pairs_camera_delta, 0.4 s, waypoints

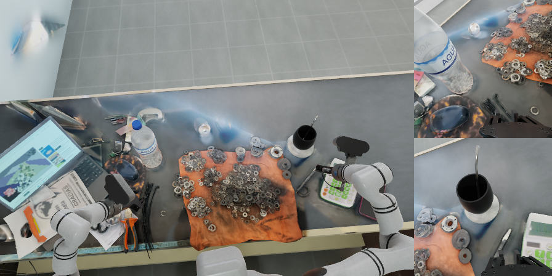R 416 116 1096, -3 6 100, 97 23 2, 23. L -234 201 1065, 33 -4 94, 63 75 -18, 25. Camera 1128, -2 -47 -88

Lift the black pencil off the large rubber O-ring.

R: position x=-4 y=+0 z=+25 rotation rx=-13.5 ry=+6.6 rz=+15.6 grip=-2 | L: position x=+32 y=+33 z=+14 rotation rx=-13.1 ry=-5.0 rz=+21.5 grip=-1
